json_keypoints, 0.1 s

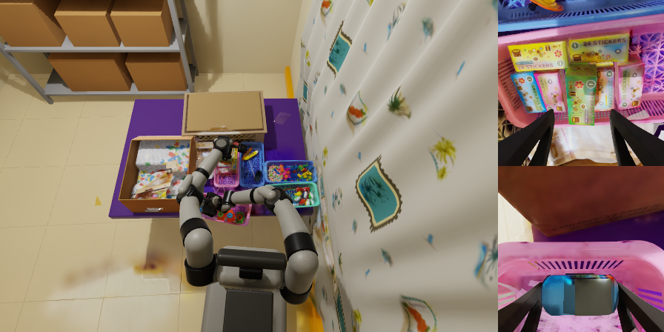R 334 249 19, 7 59 -81, 99 -11 0, 66. L 600 171 99, 5 3 -100, -100 2 -5, 51. Camera -118 8 1329, 48 2 -88, 9 -100 2
{"right": {"points": [326.0, 179.2, 115.5, 291.4, 254.2, 18.5, 376.4, 244.7, 18.5]}, "left": {"points": [594.2, 167.0, 218.8, 564.5, 171.3, 97.3, 635.8, 169.7, 100.8]}}

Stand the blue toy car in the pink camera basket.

{"right": {"points": [326.1, 179.3, 115.5, 286.4, 254.8, 18.6, 381.5, 244.0, 18.5]}, "left": {"points": [594.7, 168.4, 210.5, 564.7, 171.8, 88.8, 636.9, 170.5, 92.5]}}
